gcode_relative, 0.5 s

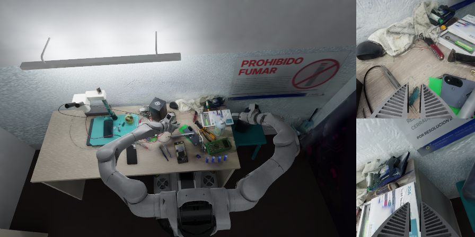R 675 -393 59, 59 37 -71, -8 -85 -52, 19. L 644 42 40, 52 -46 -72, -66 -75 1, 23. Camera -146 49 1367, 53 -1 -85, -6 -100 -2

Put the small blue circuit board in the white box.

T1 G91 G1 X-0.2 Y-0.4 Z-1.5 A0.0 B0.0 C0.0 S18.0
T2 G91 G1 X0.5 Y-0.5 Z-0.4 A0.0 B0.0 C0.0 S23.7
